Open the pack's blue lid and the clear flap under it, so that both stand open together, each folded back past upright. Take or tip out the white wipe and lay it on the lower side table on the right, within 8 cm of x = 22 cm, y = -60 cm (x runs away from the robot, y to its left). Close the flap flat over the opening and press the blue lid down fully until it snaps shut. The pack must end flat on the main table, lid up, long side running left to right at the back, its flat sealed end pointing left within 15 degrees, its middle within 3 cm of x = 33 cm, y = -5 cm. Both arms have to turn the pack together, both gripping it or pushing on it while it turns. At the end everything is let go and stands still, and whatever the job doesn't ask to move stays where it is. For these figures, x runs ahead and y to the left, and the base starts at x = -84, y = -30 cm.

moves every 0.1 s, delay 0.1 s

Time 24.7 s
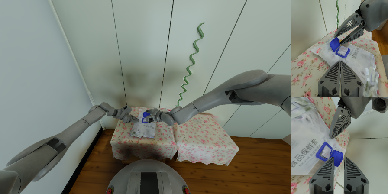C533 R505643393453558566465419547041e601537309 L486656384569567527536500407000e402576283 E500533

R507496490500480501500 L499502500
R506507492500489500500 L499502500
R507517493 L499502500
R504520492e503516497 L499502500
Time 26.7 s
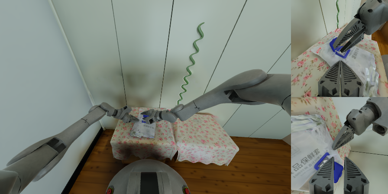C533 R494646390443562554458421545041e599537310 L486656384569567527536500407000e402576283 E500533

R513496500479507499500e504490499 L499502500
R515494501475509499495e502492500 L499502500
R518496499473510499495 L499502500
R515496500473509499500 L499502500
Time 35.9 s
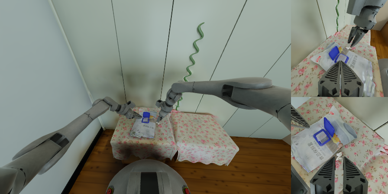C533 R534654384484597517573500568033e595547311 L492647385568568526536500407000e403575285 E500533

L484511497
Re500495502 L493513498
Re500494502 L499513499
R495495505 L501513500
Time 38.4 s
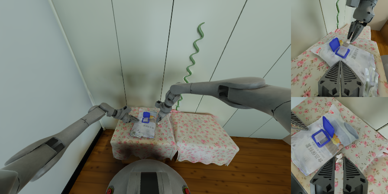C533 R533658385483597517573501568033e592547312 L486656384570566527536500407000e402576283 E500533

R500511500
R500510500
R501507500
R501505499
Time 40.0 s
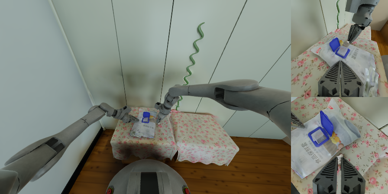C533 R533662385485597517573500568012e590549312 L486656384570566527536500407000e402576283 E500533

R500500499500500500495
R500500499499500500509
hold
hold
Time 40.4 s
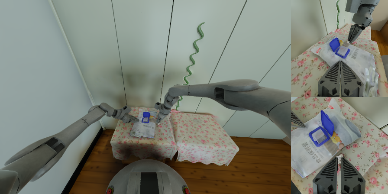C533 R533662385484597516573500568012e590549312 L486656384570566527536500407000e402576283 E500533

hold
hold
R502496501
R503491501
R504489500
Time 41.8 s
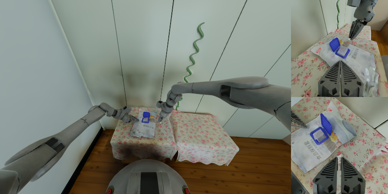C533 R539657384484597517574500568012e597546310 L486656384570566527536500407000e402576283 E500533

R552496502501503501500
R554495502501503500500
R555495503502504500500e528501478
R554496503502504501500e527504477
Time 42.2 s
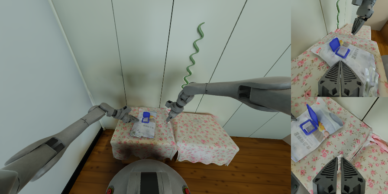C533 R560655386484597520576499565012e608544303 L486656384570566527536500407000e402576283 E500533

R557503496500504501500
R556504497500504501500
R555503500501504500500
R556502503501504500500
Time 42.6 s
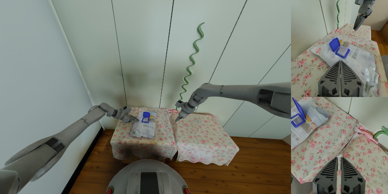C533 R581656384483596521579501561012e616545295 L486656384570566527536500407000e401576283 E500533

R556504502501503500500
R556504503501503500500e509508486
R556505502501503500500e507510487
R556511496500504500500
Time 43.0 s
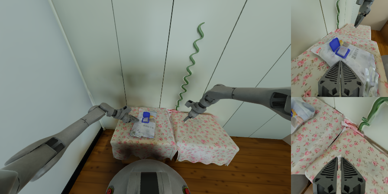C533 R600656386484596522581500558012e619545290 L486656384570566527536500407000e401576283 E500533

R555510496500504500500
R554508498500503500500
R545510498
R533513499500502499500
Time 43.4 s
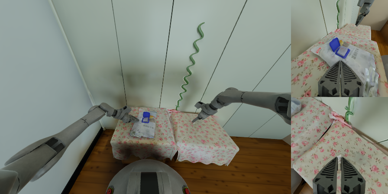C533 R623659385484596524584501554012e620549288 L486656384570566527536500407000e401576283 E500533

R522516498
R516518498
R512519498
R510520498
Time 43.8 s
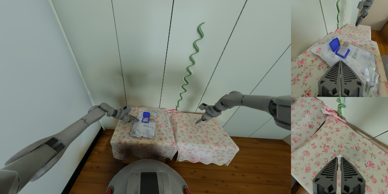C533 R629664385485596524585500552012e618552289 L486656384570566527536500407000e401576283 E500533

R508519498
R507517498
R504511498
R501506499
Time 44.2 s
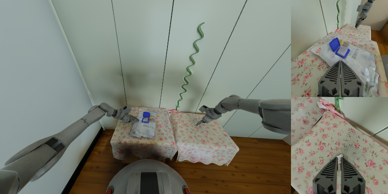C533 R633670385485596524585500553012e615557291 L486656384570566527536500407000e401576283 E500533

R500502499
R500502499
hold
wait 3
R500501500500499500531
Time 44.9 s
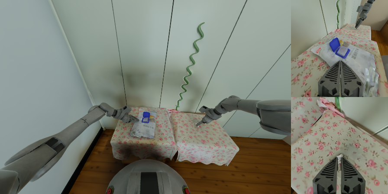C533 R633670384485596524585500553012e614558292 L486656384570566527536500407000e401576283 E500533

R500501500500500500530
R500500500500500500517
hold
hold
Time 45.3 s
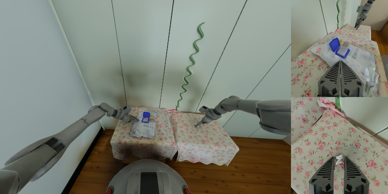C533 R633671384485596524585500553042e614558292 L486656384570566527536500407000e401576283 E500533

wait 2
R500493500
R500485500
R500471501
R498461502
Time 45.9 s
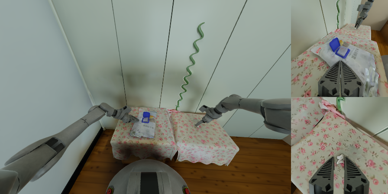C533 R632665384484596523584501554042e617554290 L486656384570566527536500407000e401576283 E500533

R479463506503498502496
R461470508506495504500
R443479509507493506492
R434484511508493507495
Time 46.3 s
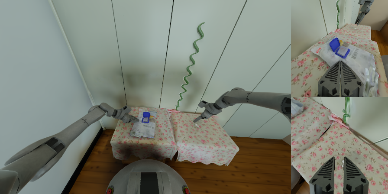C533 R617653387478594528581501559034e623547285 L486656384570566527536500407000e401576283 E500533

R430487510508493507492e506505487
R429487509508492507495e504508490
R432498500506492507491
R430495503507492507494
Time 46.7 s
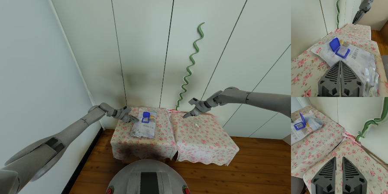C533 R589648391466587536574501567022e624548282 L486656384570566527536500407000e401576283 E500533

R429492509508491508491
R428492511508491509495
R427493515509493510494
R427494518509494510500
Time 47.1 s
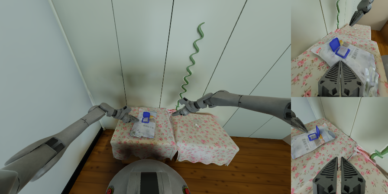C533 R562643397453577542566500575011e622552283 L486656384570566527536500407000e401576283 E500533

R430497522510496512500e483528511
R434499527510498514500e479535511
R448513519507499512500
R456511518507499510500
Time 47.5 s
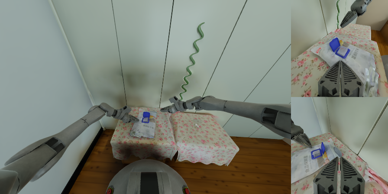C533 R537641407439562550563499578008e616561287 L486656384570566527536500407000e401576283 E500533

R468504515505499507492
R478504509503500505492
R489502505501500503500
R496502501
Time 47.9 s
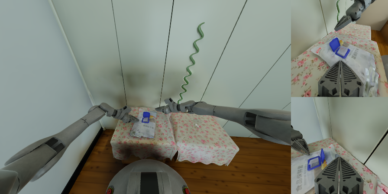C533 R527642411434554552562499578000e611567290 L486656384570566527536500407000e401576283 E500533

hold
hold
hold
R492502502
R486505503
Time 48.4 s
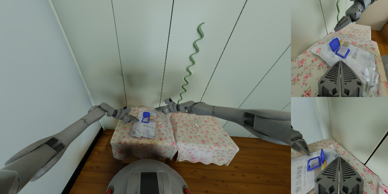C533 R526642412434554552562500578000e609568291 L486656384570566527536500407000e401576283 E500533

R476509504
R470512505500501500500
R468510504
R470507503
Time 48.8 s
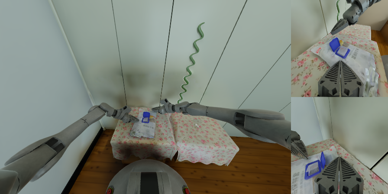C533 R516645414434554553563500578000e605570293 L486656384570566527536500407000e401576283 E500533

R479503491
R486500479
R493496471e518501483
R497494470e520500482
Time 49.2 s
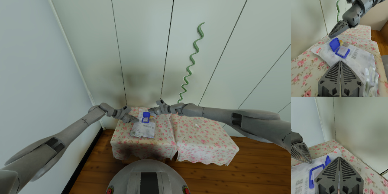C533 R509644410434553553563500578000e605571293 L486656384570566527536500407000e401576283 E500533

R499498468
R498499469
R496506469
R495512468
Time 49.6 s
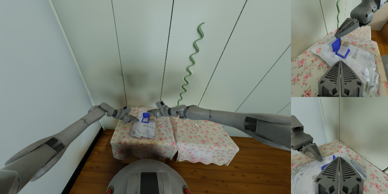C533 R506640397434553554563499578000e612570286 L486656384570566527536500407000e401576283 E500533

R494519469
R493520473
R493520479
R493519483
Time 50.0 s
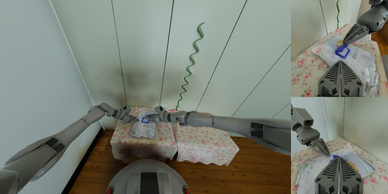C533 R504647387434554553563500578000e614572282 L486656384570566527536500407000e401576283 E500533

R495517489
R495515492e496511495
R498513497e496510495
R499516495
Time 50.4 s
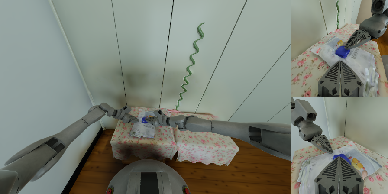C533 R502651385434553553563500578000e613575280 L486656384570566527536500407000e401576283 E500533

R500512495
R500506498
R503498499
R506493498
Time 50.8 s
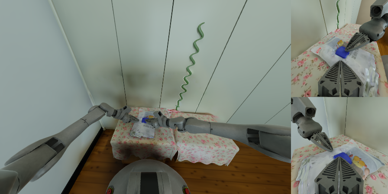C533 R502654384434554553563500578000e613575279 L486656384570566527536500407000e401576283 E500533

R512484499
R517477501
R525477507498505497500
R530479512495509494500
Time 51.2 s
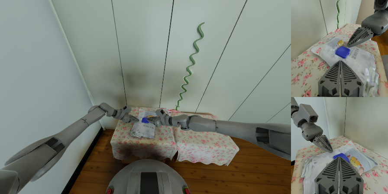C533 R508647384436555553565501576000e616571279 L486656384570566527536500407000e401576283 E500533

R530480514493510492500
R529481515493509492500
R521486512496506494500
R514490509498505496500
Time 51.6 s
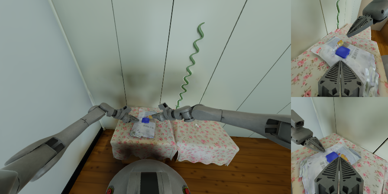C533 R519640389449566555574501568000e619565281 L486656384570566527536500407000e401576283 E500533

R507495504499503498500
R502497502
hold
hold
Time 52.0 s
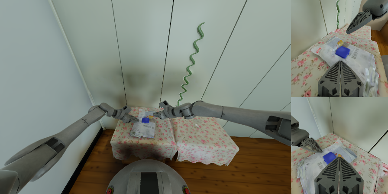C533 R521639390451567556575500566000e619564282 L486656384570566527536500407000e401576282 E500533

L498495494
L497490488
L497485476501497498500
L498483466502494495500
R500502507499501499500 L500495454503490493500
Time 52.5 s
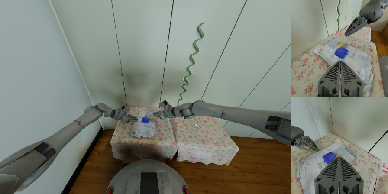C533 R521639390451567556575500566000e618564283 L483649379570563533541502409000e396576270 E500533

R500504515 L502505449504486490500
R499505529498503498500 L506511441503486489500
R498506537496505497500 L509511440504486488500
R496505542496505497500 L510508445504486488500
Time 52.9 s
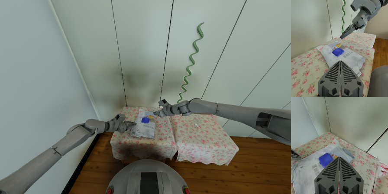C533 R522641399456571555579500562000e612564290 L482648363567550554561504421000e391580243 E500533

R496505542497504497500 L509507449503487488500
R495505542497505497500 L507507462502492492500
R494506541496505497500e457504529 L505508473500497497500
R494508534496504498500e459504524 L503506482
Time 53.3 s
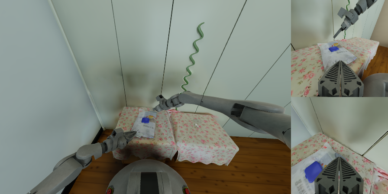C533 R521643417464575555583500556000e599565301 L483652348564542564571499429000e393582223 E500533

R495513527497503498500 L502506485e505501486
R497516518 L502507491e506504491
R497517511 L502508496
R499519507 L502508500
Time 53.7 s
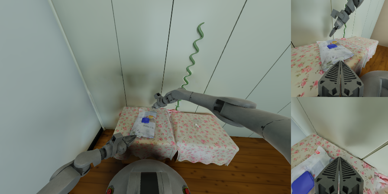C533 R520648425466577554585500553000e587566307 L484656343564542564571499429000e395583219 E500533

R499522505 L502507503
R499522502 L503503506
R499520501 L503500509
R499513497 L503499510
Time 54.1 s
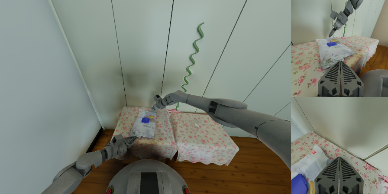C533 R520655426466577554585500553000e584568307 L484659345564542564571499429000e396584220 E500533

R499507493 L503499510
R499504491 L503499509
R499504490 L503499509
R499504493 L503499506
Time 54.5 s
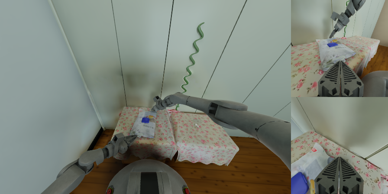C533 R520655424467577555585499553000e584569306 L485660348565541564571499429000e396586222 E500533

R499505494 L502499504
R498506494 L501499502
R497506495 L501498502
R497506495 L501498501
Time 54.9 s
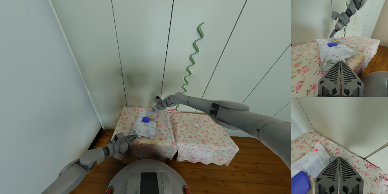C533 R520655424467577555585499553000e586569306 L485660348565541564571499429000e397586223 E500533

R497506495 L501498501
R498506495 L501498501
R498506495 L501499501
R498506495 L501499501
R498506495 L500498501
R498506495
R498506495
R498506495
R501505494 L497499503
R504505492 L493498505
R509505490 L488498507501499499500
R512505490 L485498509
R515506487 L483498511500498499500
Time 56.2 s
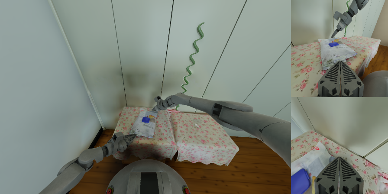C533 R522655423466577555585499553000e588569304 L482660350564541564571500429000e396586224 E500533

R516506485500500500500 L482497513
R518507483 L482498515500498500500
R519507481500500501500 L481498517
R519508478 L481498519500498499500
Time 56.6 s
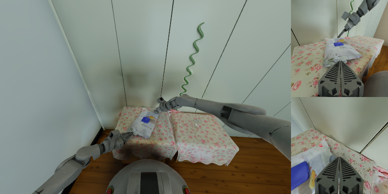C533 R529655418466576556584499554000e597570299 L474660355563542566572500431000e395586227 E500533

R520508476 L480498522500497499500
R519508476499501500500 L481497526
R518509476 L483497528499498499500
R515509476500501500500 L485497532499497499500
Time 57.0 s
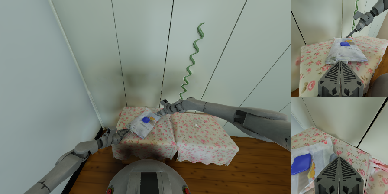C533 R535655411465575556585499553000e605570294 L467660363561542568574500433000e395586231 E500533

R514508477e517506478 L487497533
R511508477 L489497535500498499500
R509511477500500500500 L490497537500497500500
R507509480 L493496537
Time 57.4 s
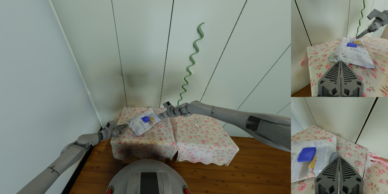C533 R539655404465574558586499552000e612570286 L460660378558543569577500436000e397588242 E500533

R506509480 L495496536500498499500
R503509482499500500500 L497496536500497499500e510507526
R501509483 L498497535
R499508486500500501500 L500498533500498500500
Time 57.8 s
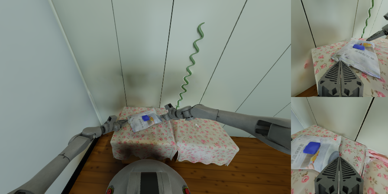C533 R541656399466573559586498551000e615570281 L458660392556543571579499439000e400590252 E500533

R498507487 L500497533
R497507489 L502497532500498500500
R496507490 L502497531500497500500
R495507492500500501500 L503497529
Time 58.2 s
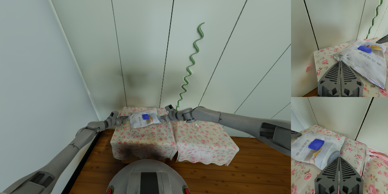C533 R540656397465572560586499551000e617571279 L457660404552544573581500442000e403590262 E500533

R495507493 L504498527500498499500
R495507494 L504497526
R495507495 L505497525501499500500
R495507499 L504496520501499500500
